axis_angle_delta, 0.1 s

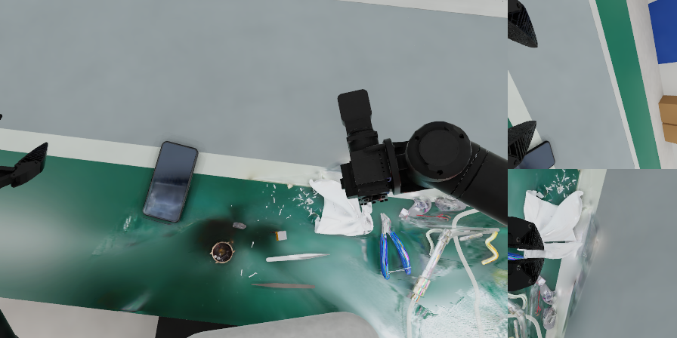R 371 -170 114, 7 -24 -97, 29 -93 25, 9. L 372 451 211, 74 -29 -60, -39 -92 -3, 92. Camera 202 28 1003, 19 3 -98, 14 -99 0

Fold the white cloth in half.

right position: -0.5 2.4 -0.5; rotation: -0.62 -0.27 -0.73 6.8; gripper: 0.0
